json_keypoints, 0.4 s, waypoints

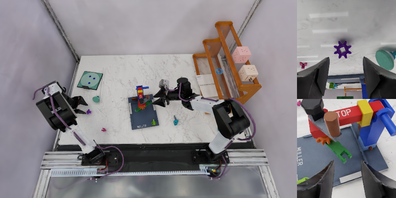R 309 -5 122, 13 96 -25, 99 -14 -2, 41. L 292 435 46, 2 -22 -97, 100 -1 3, 53. Camera -167 28 953, 50 0 -87, -1 -100 -1
{"right": {"points": [292.7, -120.2, 152.9, 278.4, -0.8, 123.0, 339.1, -9.6, 121.9]}, "left": {"points": [288.9, 462.0, 162.9, 328.0, 434.8, 46.9, 255.1, 435.8, 45.0]}}

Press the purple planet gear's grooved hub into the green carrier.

{"right": {"points": [292.6, -120.2, 152.9, 277.9, -0.8, 122.9, 339.5, -9.7, 121.9]}, "left": {"points": [285.7, 456.1, 141.4, 323.5, 427.3, 25.2, 250.1, 428.6, 24.3]}}
